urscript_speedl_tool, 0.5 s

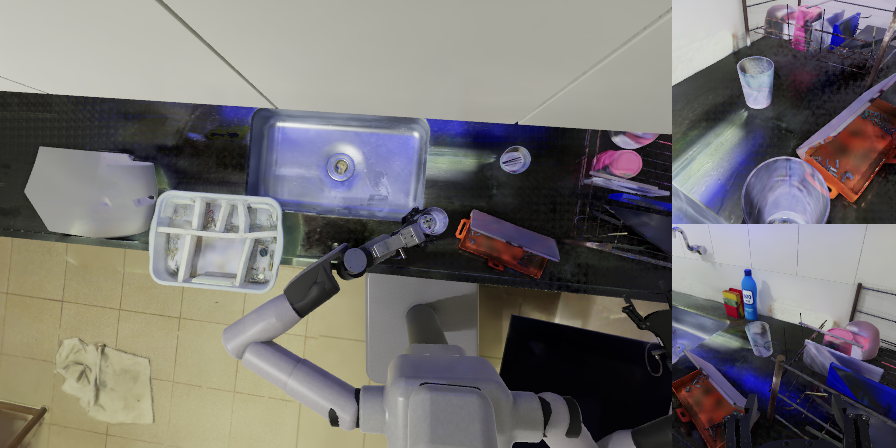R 545 1055 -173, -38 26 89, 92 0 39, 70. L 96 1221 -24, 75 56 37, 45 -1 -89, 65. Camera 1442, -12 99 -2, 99 12 0

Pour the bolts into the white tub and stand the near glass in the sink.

speedl(in_tool([0.000, 0.000, 0.000, 0.00, 0.00, 0.00]), a=5) # right
rq_move(0) # right
speedl(in_tool([0.020, -0.113, -0.222, 0.32, -0.03, 0.05]), a=5) # left
rq_move(171) # left
